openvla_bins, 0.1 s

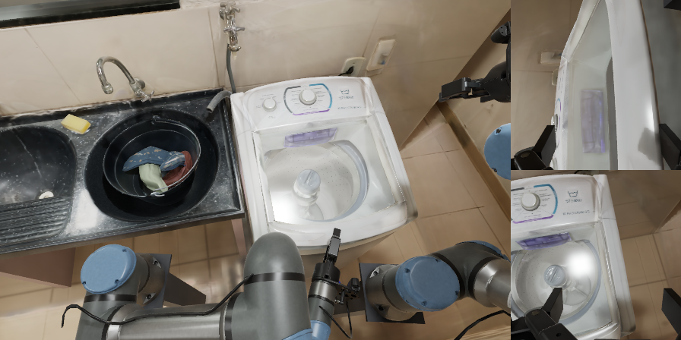R 465 -163 647, 0 -1 100, 100 1 0, 88. L 258 213 923, 35 -71 60, 3 65 75, 88. Camera 925, -1 -48 -87

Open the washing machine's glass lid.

128 128 128 128 128 128 255 128 126 124 128 128 128 255
